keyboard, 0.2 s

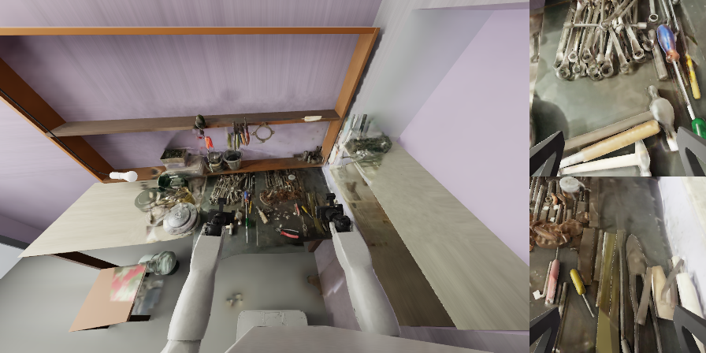R 344 725 446, 8 61 79, 99 -14 1, 89. L -229 749 429, -8 64 76, 99 14 -2, 89. Base. Camera 924, 0 73 69, 100 0 0

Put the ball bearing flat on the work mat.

B 10 -1 0.0
